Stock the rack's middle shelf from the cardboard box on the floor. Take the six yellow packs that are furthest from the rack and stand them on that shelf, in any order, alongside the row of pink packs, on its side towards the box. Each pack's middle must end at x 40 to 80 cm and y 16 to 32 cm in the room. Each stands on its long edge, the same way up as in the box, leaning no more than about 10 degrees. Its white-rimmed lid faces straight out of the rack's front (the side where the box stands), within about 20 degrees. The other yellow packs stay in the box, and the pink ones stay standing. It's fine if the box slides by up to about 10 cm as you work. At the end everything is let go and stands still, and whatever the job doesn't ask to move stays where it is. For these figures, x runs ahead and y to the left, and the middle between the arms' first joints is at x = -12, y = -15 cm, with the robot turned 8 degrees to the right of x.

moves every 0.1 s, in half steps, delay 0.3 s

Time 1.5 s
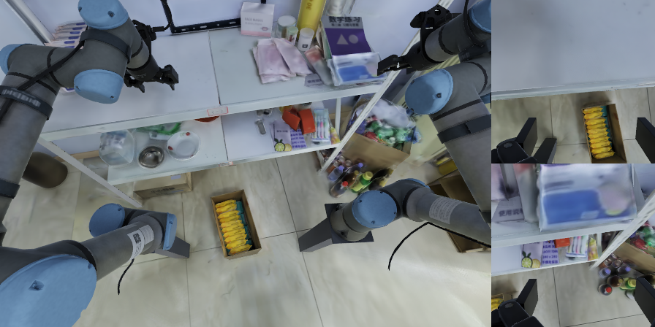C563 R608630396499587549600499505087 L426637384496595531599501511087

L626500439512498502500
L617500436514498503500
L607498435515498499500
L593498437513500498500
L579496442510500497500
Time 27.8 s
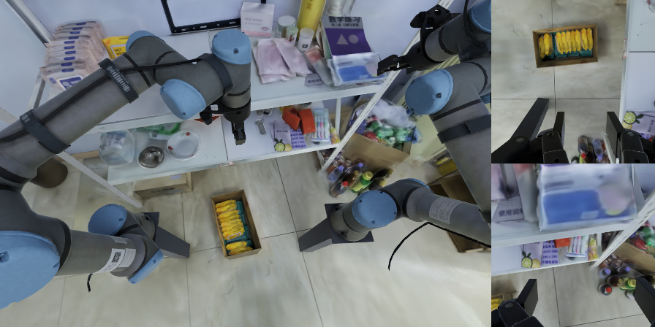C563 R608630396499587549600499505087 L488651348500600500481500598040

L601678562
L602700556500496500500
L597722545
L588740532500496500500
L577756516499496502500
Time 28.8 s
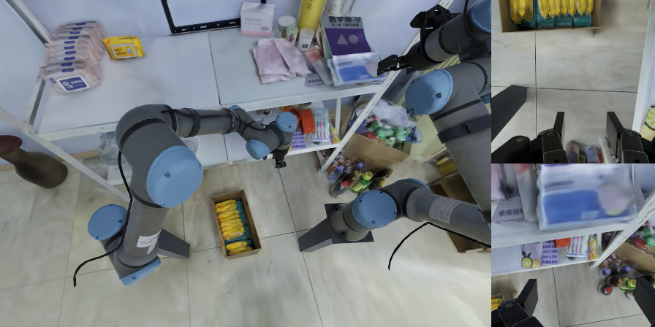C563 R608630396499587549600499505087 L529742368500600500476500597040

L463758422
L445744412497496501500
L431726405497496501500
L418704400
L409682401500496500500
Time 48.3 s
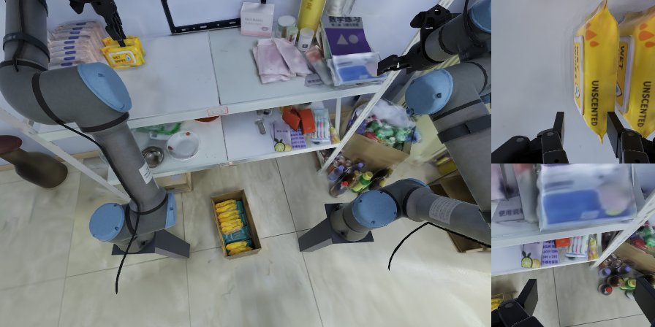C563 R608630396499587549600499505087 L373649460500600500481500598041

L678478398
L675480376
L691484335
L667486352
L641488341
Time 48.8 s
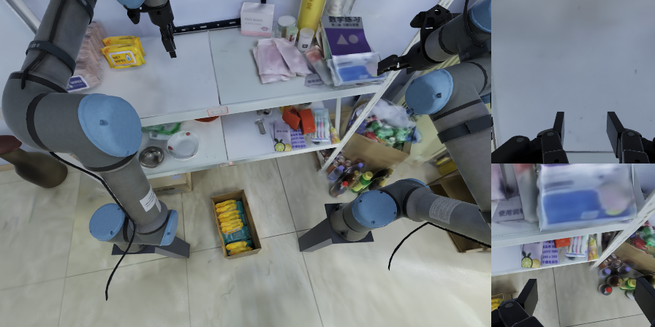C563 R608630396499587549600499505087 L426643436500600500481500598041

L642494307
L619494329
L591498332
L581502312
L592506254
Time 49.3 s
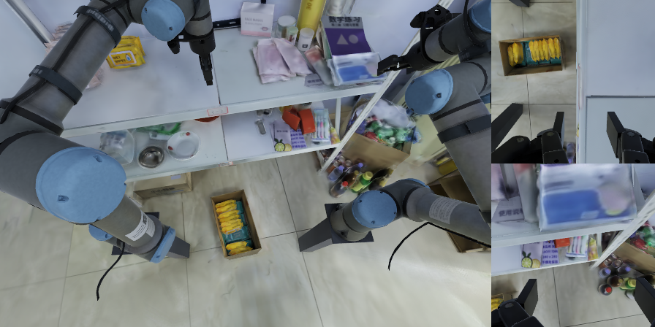C563 R608630396499587549600499505087 L464641396500600500481500598041

L557508287
L533512323
L515508368
L506504422
L503500467
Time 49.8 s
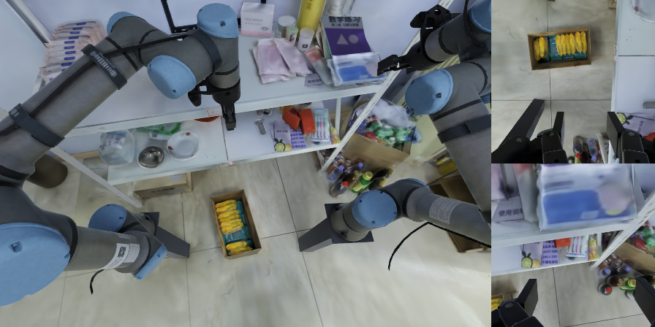C563 R608630396499587549600499505087 L481643352500600500481500598041

L501500492
hold
hold
hold
hold
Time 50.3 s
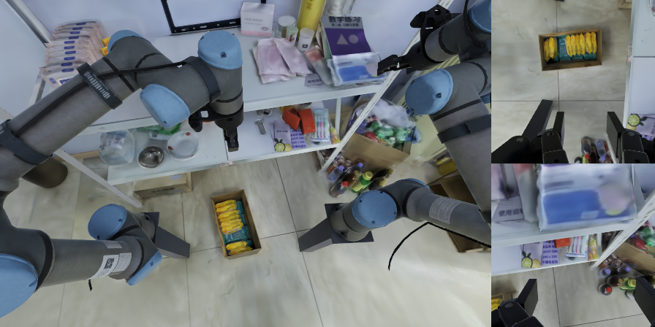C563 R608630396499587549600499505087 L482644338500600500481500598041

L503504503
L516516514
L534536531
L552558545
L567580557500498500500
L581604567
L591628573497496501500
L596652577497496501500
L597676575500494500500
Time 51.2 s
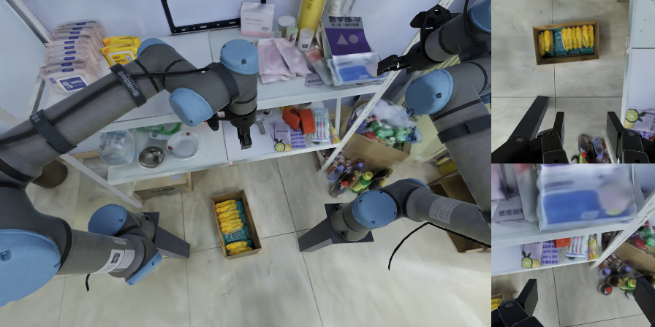C563 R608630396499587549600499505087 L494658349500600501480499598041

L594698572
L589722562500494500500
L579740552
L567754538499494502500
L549766523499494502500
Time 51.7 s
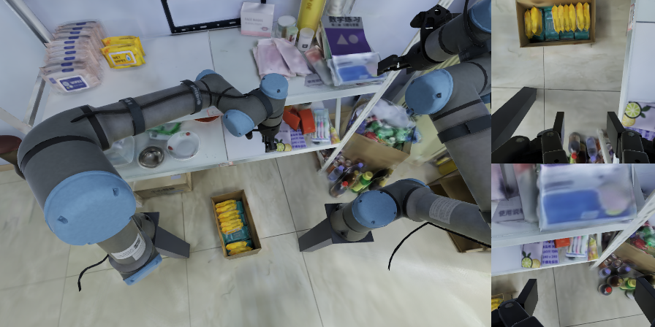C563 R608630396499587549600499505087 L517699366501600501477500597041

L532776507499494502500
L512780489499494502500
L495778471500494500500
L475772456500494500500
L457762441498494499500
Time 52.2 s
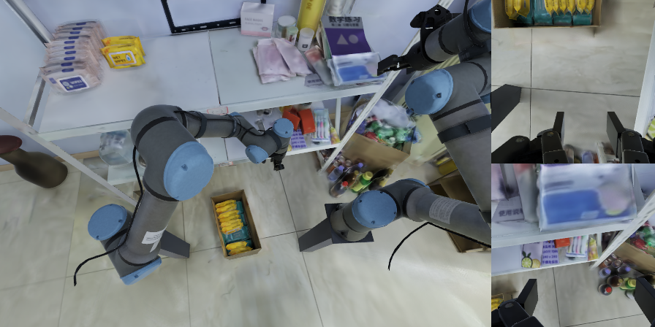C563 R608630396499587549600499505087 L527754371500600500472500596041

L440746429
L426728418499496502500
L418708413499496502500
L412686411499494502500
L408662412
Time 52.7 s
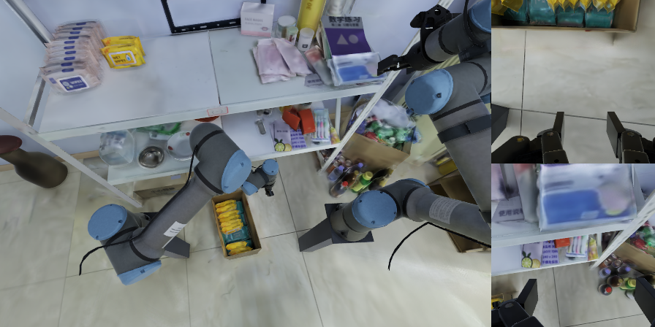C563 R608630396499587549600499505087 L518819357501600500468500595041

L409638414500496500500
L413614420
L425592430
L435572442499498502500
L451552458
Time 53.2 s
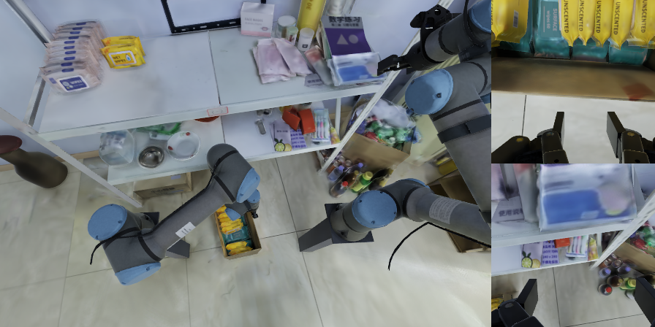C563 R608630396499587549600499505087 L500852339500600500465500594041

L469530475
L485512489
L495504496
hold
hold
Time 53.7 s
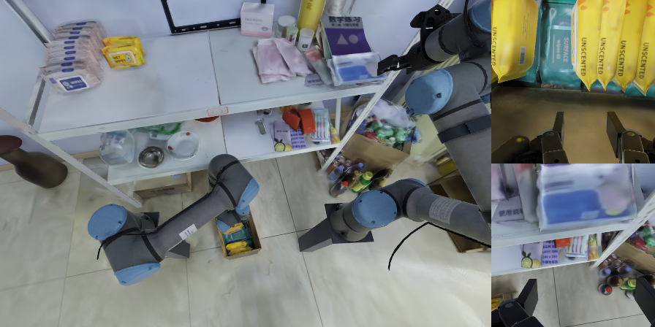C563 R608630396499587549600499505087 L489865329500600500464500593041

hold
L500526500
L504576501
L506620500
L503610497500502500500
L499558497
L496514499
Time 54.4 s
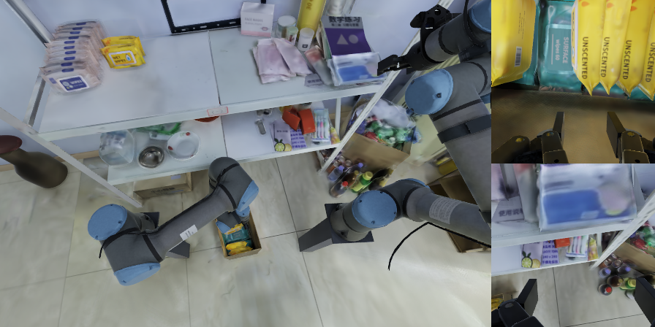C563 R608630396499587549600499505087 L489877329500600500464500593041

hold
hold
hold
hold
L501510503
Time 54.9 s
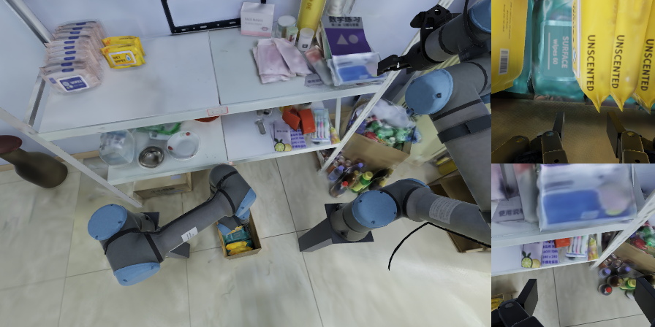C563 R608630396499587549600499505087 L489884328500600500465500594041

L501522503
L500530500
L496528499
L497526497
L497524497
L492520493
L489516488500504500500
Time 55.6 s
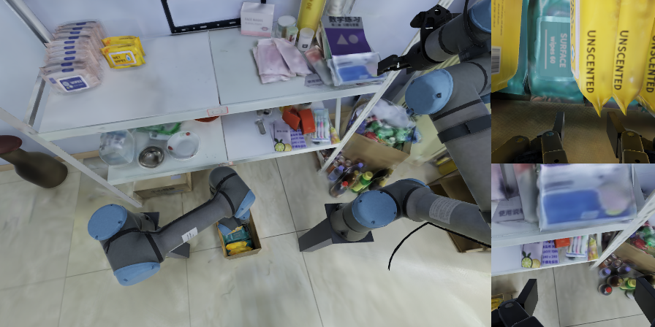C563 R608630396499587549600499505087 L489889329500600500465500594041

L484510484
L485508482500508500500
L479504482500506500500
L478504484499506502500
L473502487499504502500
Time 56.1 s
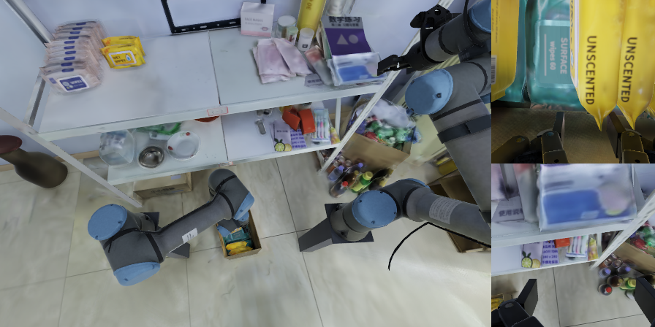C563 R608630396499587549600499505087 L488892327500600501466500594041

L474502489
L470502488500504500500
L470502488498506499500
L468502489498506499500
L470502488500506500500
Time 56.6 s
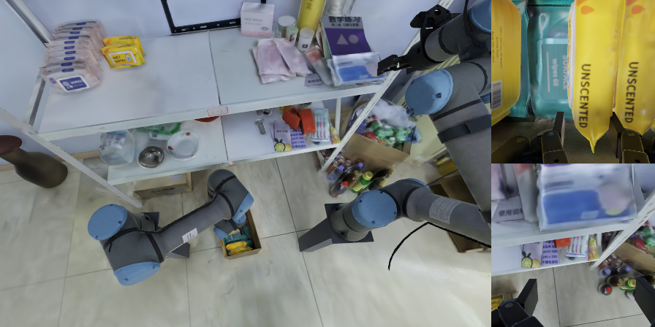C563 R608630396499587549600499505087 L483892325500600501470499595041

L480502491
L482502492
L480500491500502500500
L480502491
L482502492497504501500
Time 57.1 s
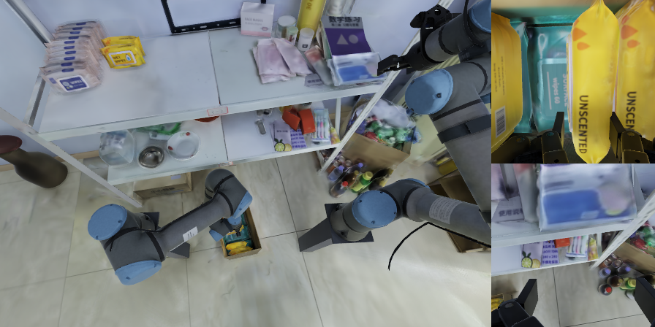C563 R608630396499587549600499505087 L477892323500600501474500597041

L482502492
L480500491499504502500
L484500492
L485502493
L489502494
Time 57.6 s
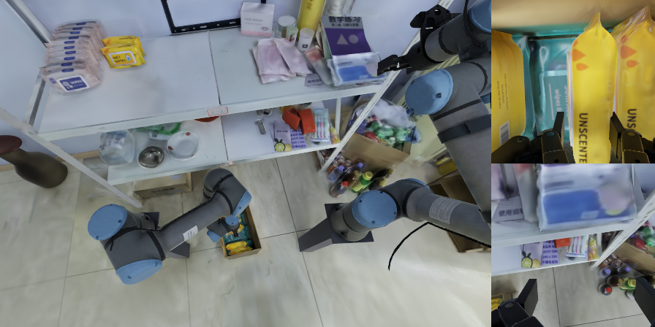C563 R608630396499587549600499505087 L473892321500600500476500597041

L491502495498502499500
L491502495
L493502496500502500460
L495502496500500500460
L497502497500500500460
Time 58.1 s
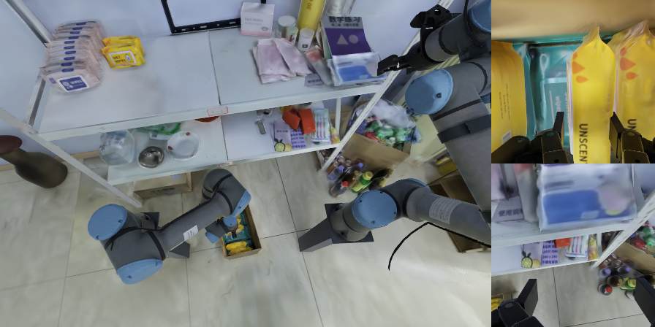C563 R608630396499587549600499505087 L471892320500600500477500597041

L497502497500500500476
L497502497500500500479
L497502497500500500479
L497502497499500502479
hold
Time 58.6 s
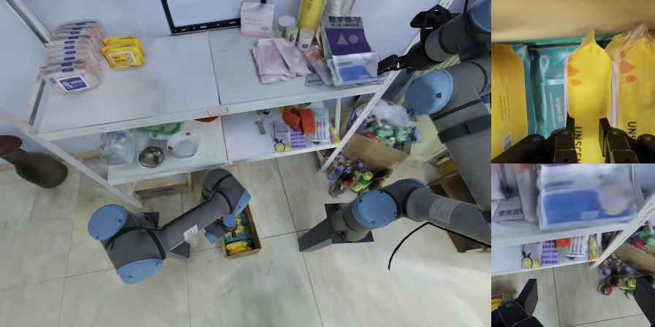C563 R608630396499587549600499505087 L471892320500600500478500597022

hold
hold
hold
L498492499
L498486499
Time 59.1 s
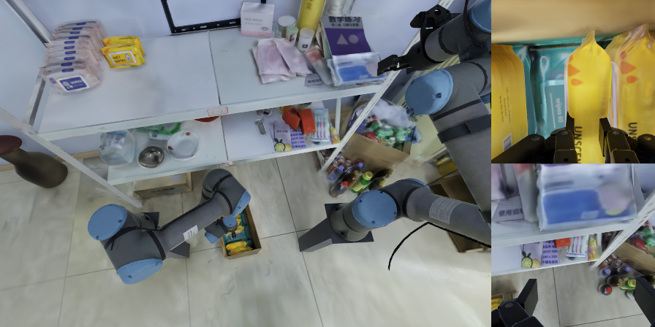C563 R608630396499587549600499505087 L471893320500600500478500598022

L498476499
L502472501
L503480503
L503490503
L503498503
L503498503
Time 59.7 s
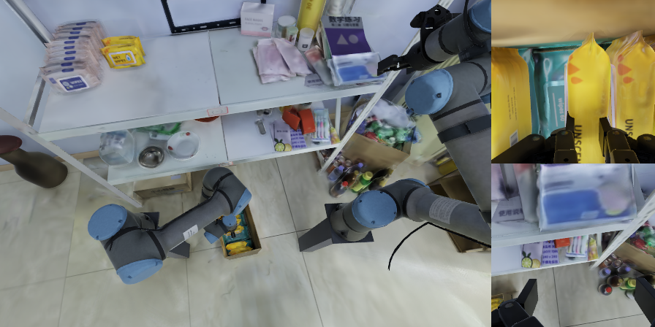C563 R608630396499587549600499505087 L470888320499600500478500598022

L503498503
L503498503
L503498503
hold
L503484503
L507442504
L509386505
L508346503
L501334498
L496350492
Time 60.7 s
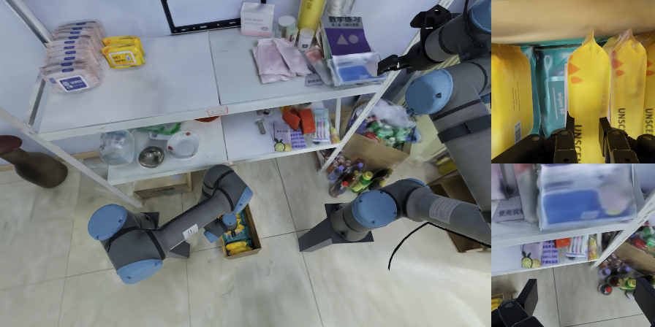C563 R608630396499587549600499505087 L471879320499600500478500597022

L494396494
L497452495
L498490499
hold
hold
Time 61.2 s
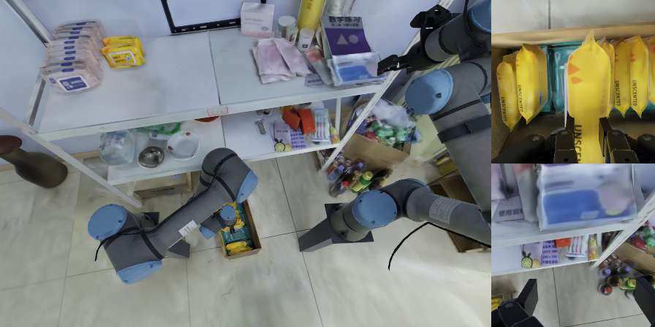C563 R608630396499587549600499505087 L470850320500600500478500597022

hold
L504498501
L513492511
L526484524
L542472539
L552460552
L565446562
L573434571
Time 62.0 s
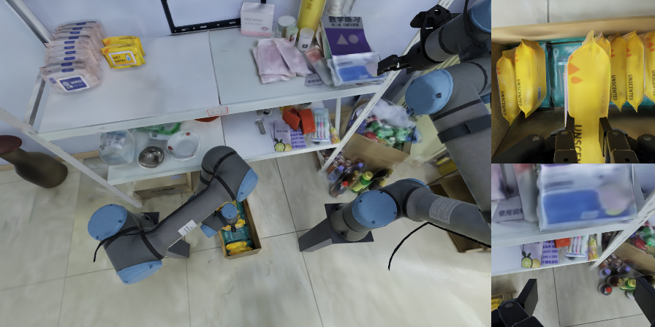C563 R608630396499587549600499505087 L473848322499600500478500597022

L581418580
L585400586
L588380589501502498490
L587362591
L584344590
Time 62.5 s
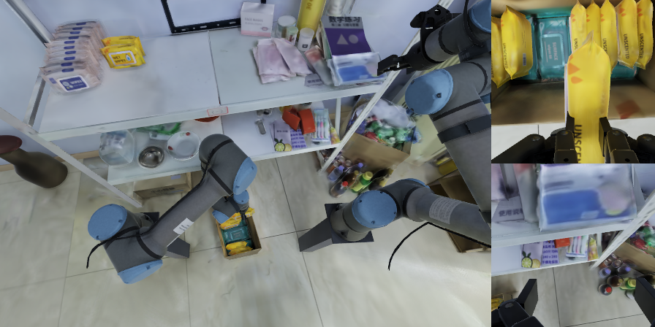C563 R608630396499587549600499505087 L489834338499600500478500597022

L578326588
L570308581
L560292573
L546278562500502500490
L531266551
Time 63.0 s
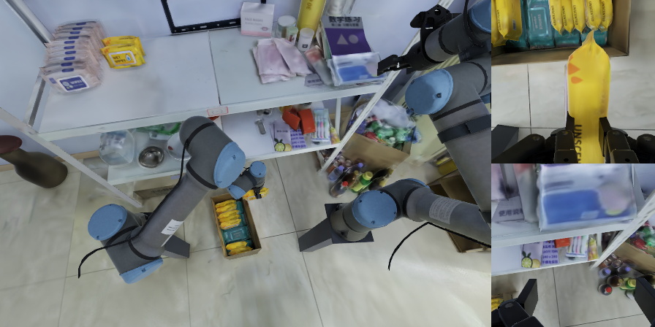C563 R608630396499587549600499505087 L508799358500600500479500598022

L515260537
L501256522
L485256506
L471262492
L456270479500502500490
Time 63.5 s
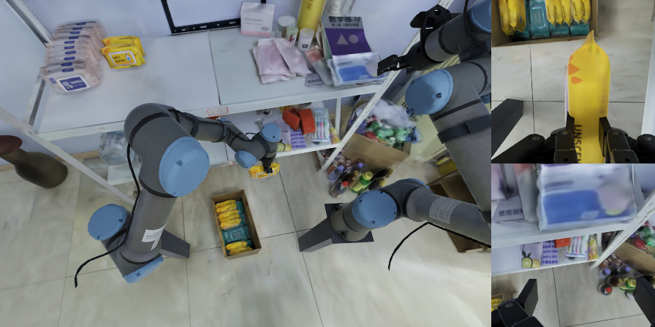C563 R608630396499587549600499505087 L516747370500600500479500598022

L446278465
L436292453
L430310445
L425328441
L424346436
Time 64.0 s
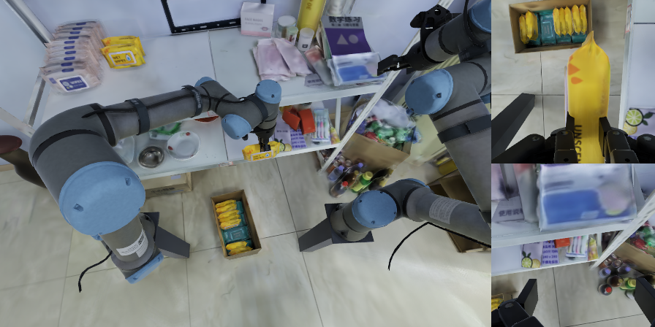C563 R608630396499587549600499505087 L507694366500600500480500598022

L426366437
L432386439
L438408445501502498490
L450428454
L463450466
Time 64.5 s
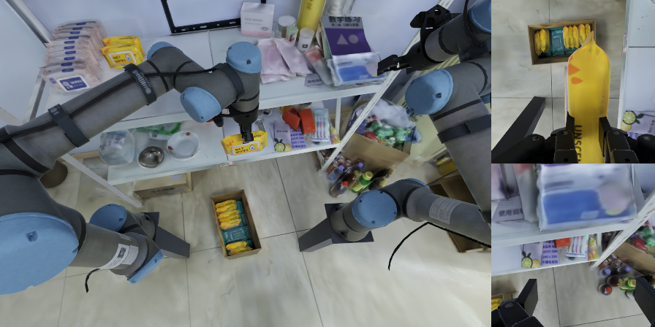C563 R608630396499587549600499505087 L490657351500600500480500598022

L478470478
L491488490
L499496497
hold
hold
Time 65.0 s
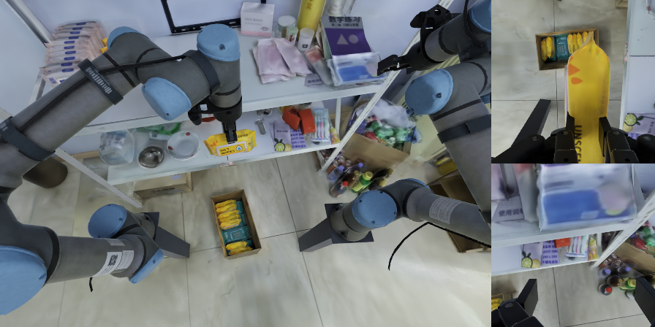C563 R608630396499587549600499505087 L481644343500600500481500598022

hold
L499500510
L493500540
L482498585
L466498630
L445500667
L419502696
L389506716
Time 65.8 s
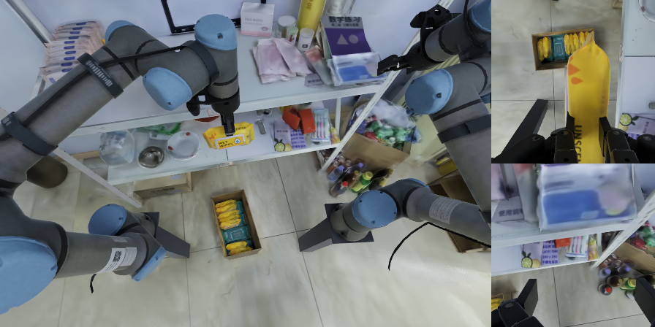C563 R608630396499587549600499505087 L478644356500600500481500598022

L353508727
L320514726
L288516715
L262520696
L244522669
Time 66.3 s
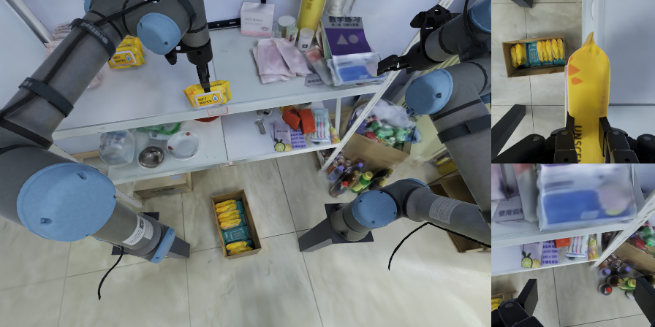C563 R608630396499587549600499505087 L450645405500600500481500598022

L237526639
L245526605
L265526576
L299522550
L348518531
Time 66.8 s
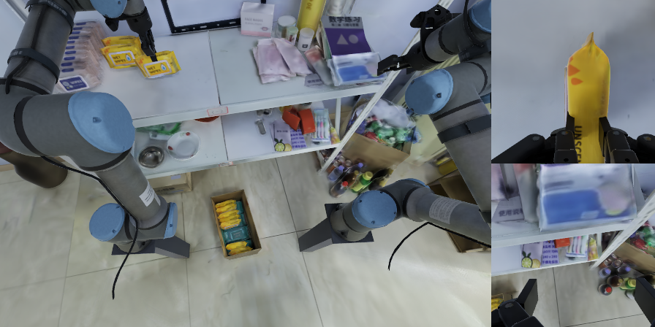C563 R608630396499587549600499505087 L399650440501600500481500598022

L404512514
L458506505
L489502501
hold
hold
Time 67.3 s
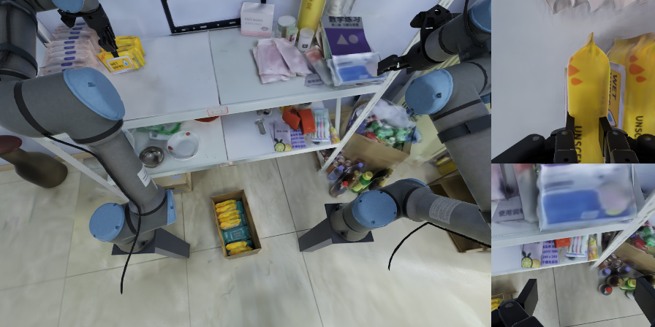C563 R608630396499587549600499505087 L362654449501600500481500598022

hold
L499508502
L500516500
L500520500
L501520498
L500512500
L501512498
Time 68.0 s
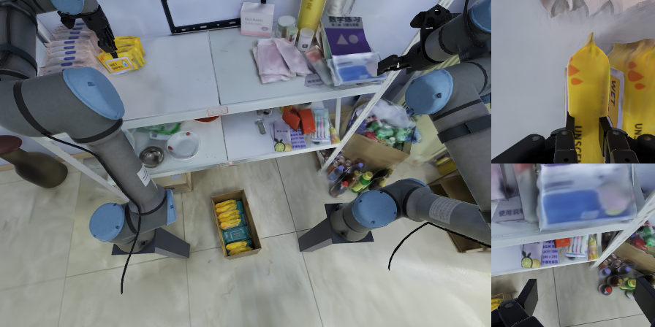C563 R608630396499587549600499505087 L361656449501600500481500598022

L501504498499500502519
L501504498499500502519
L503500499500500500519
L502500501500500500511
hold
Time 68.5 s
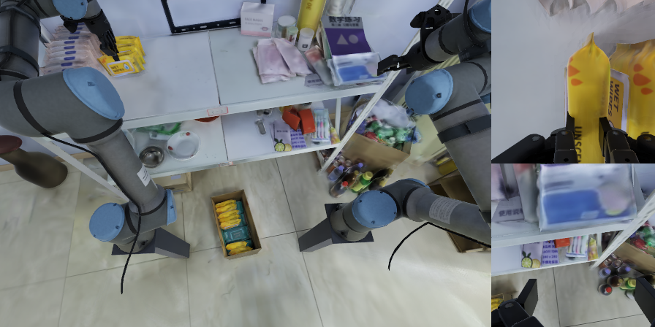C563 R608630396499587549600499505087 L361658449500600500481500598026

hold
hold
hold
hold
hold
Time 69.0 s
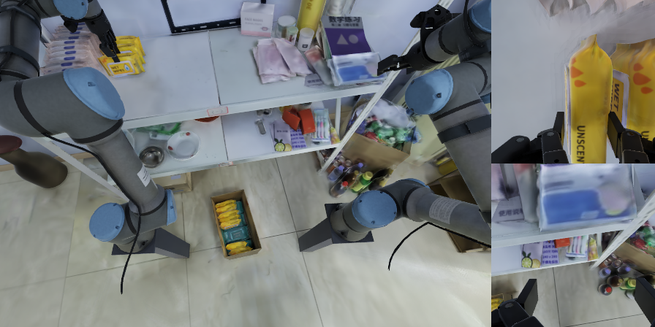C563 R608630396499587549600499505087 L361658449500600500481500598041

hold
L500490500
L500478500
L500470500
L500470500
L500470500
L500470500
L500482500
L499494502
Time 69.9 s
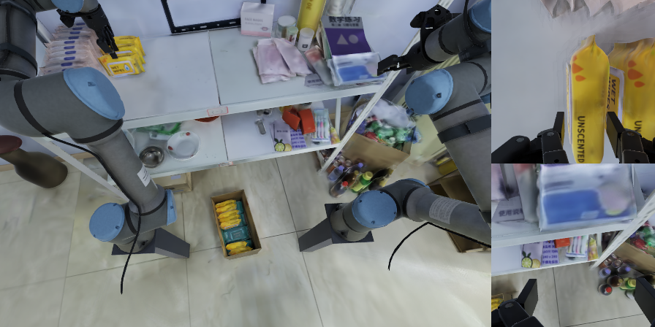C563 R608630396499587549600499505087 L361653449500600500481500598041

L497500501
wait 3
L513498498
L556494491
L619488479
L680482462
L724480437
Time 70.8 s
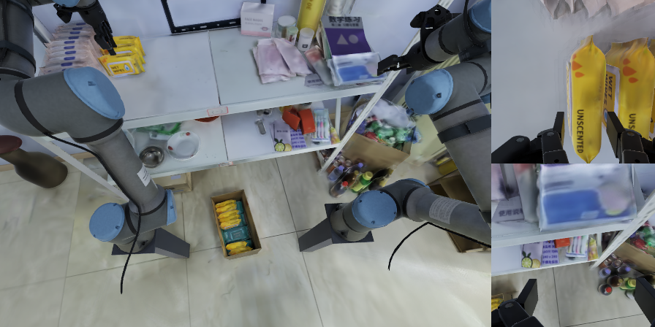C563 R608630396499587549600499505087 L363650449500600500481500598041

L755478407
L771478373
L773480337
L670488385
L660490364
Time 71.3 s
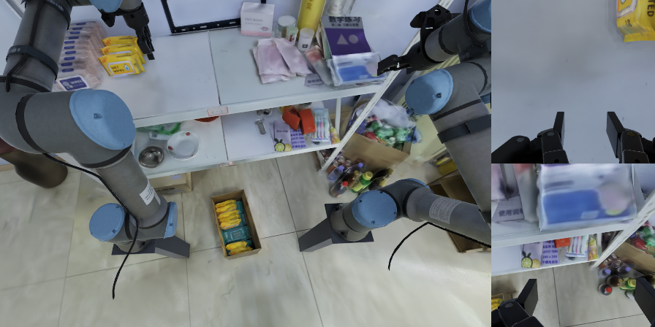C563 R608630396499587549600499505087 L415646433500600500481500598041

L669492327
L645492347
L617494341
L611498316
L632500249
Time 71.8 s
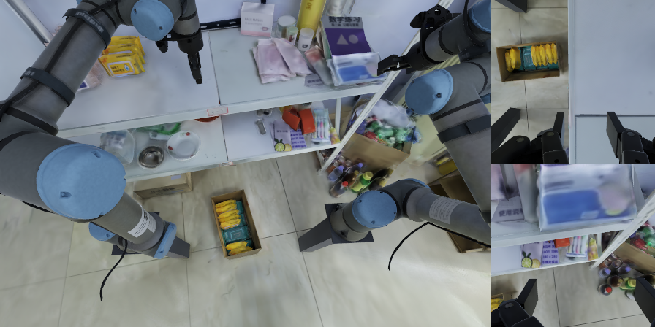C563 R608630396499587549600499505087 L458643396500600500481500598041

L591502269
L561504295
L536506331
L520506372
L510504421
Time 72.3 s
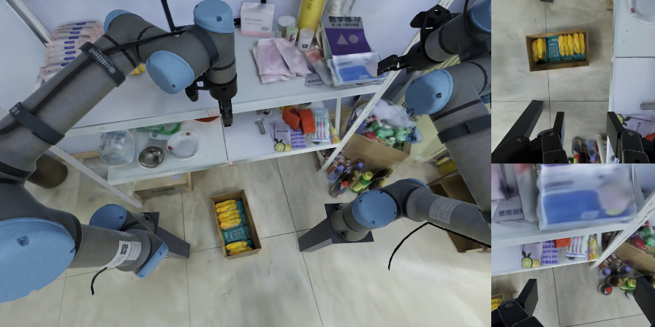C563 R608630396499587549600499505087 L479643355500600500481500598041

L503502467
L499500491
hold
hold
hold
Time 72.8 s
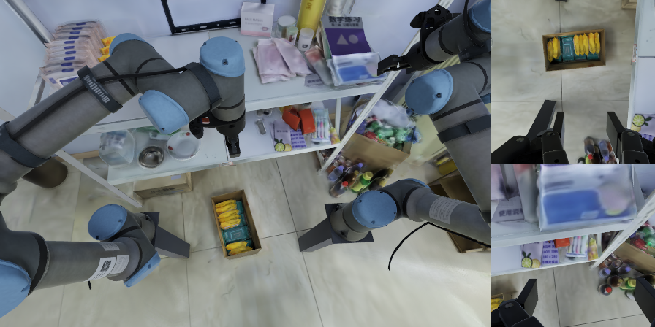C563 R608630396499587549600499505087 L483644333500600500481500598041

L503504503
L516516514
L536536531
L553560548
L569582559500498500500
L580604569
L590626577
L594650583500498500500
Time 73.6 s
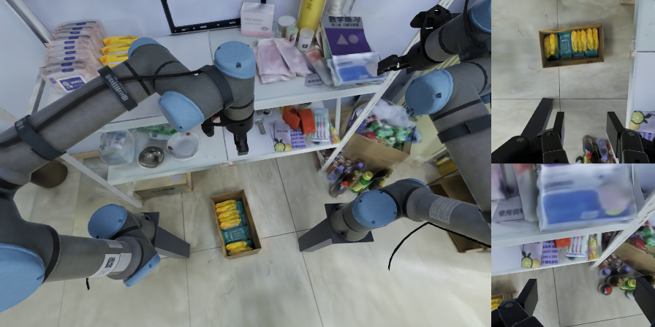C563 R608630396499587549600499505087 L492653341500600500481500598041

L596676583500496500500
L591700580
L586722571499496502500
L574738561
L561756550500496500500
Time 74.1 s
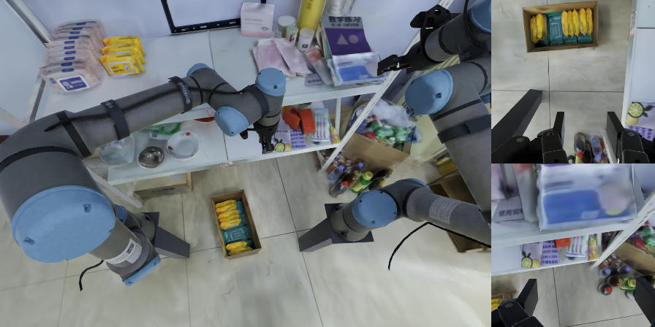C563 R608630396499587549600499505087 L511684358500600500479500598041

L543768536500496500500
L525776519
L508780503499496502500
L488778485499496502500
L469772468
